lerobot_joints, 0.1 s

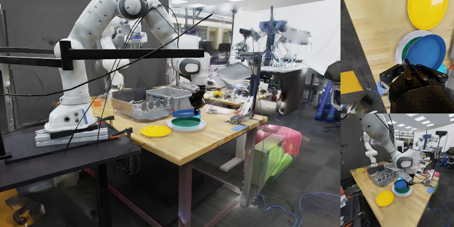R joints -22 39 7 -106 2 143 -20, 610 -145 111, -1 10 -99, -4 99 10, 2. Camera -220 -1120 476, 53 80 -28, 83 -56 0
{"j1.pos": -21.6, "j2.pos": 39.3, "j3.pos": 7.2, "j4.pos": -106.2, "j5.pos": 2.3, "j6.pos": 143.1, "j7.pos": -20.2, "grip.pos": 3}

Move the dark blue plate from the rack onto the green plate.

{"j1.pos": -22.3, "j2.pos": 40.8, "j3.pos": 7.5, "j4.pos": -104.8, "j5.pos": 3.0, "j6.pos": 142.3, "j7.pos": -20.5, "grip.pos": 0}
